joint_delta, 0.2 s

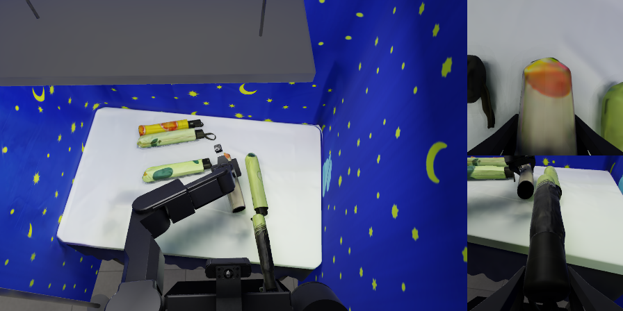R joints 63 4 13 -123 7 -8 -10, 103 -141 73, 93 11 -34, 12 -99 0, 40. L joints 56 -5 -78 69 105 67 -10, 551 -7 38, 54 -7 -84, 22 -95 22, 52. Camera -7 2 1287, 44 -3 -90, -3 -100 1

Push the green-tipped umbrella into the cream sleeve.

R483511524508529522508460 L499497500501500498501497
